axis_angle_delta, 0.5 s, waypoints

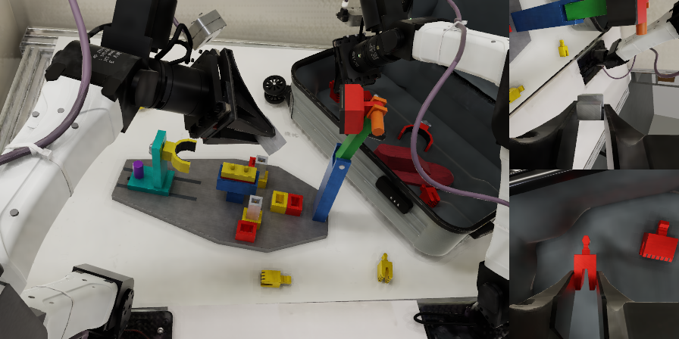R 500 -139 100, 61 19 -77, 31 -95 1, 20. L 166 97 290, 24 -88 -41, -23 -46 86, 22. Camera -252 190 710, 63 -15 -76, -8 -99 13

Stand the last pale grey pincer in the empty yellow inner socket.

right position: -0.4 0.3 -3.7; rotation: 0.59 0.75 0.30 1.7; gripper: 0.0
left position: 0.0 0.0 0.0; rotation: -0.08 -0.52 -0.85 0.4; gripper: 0.0
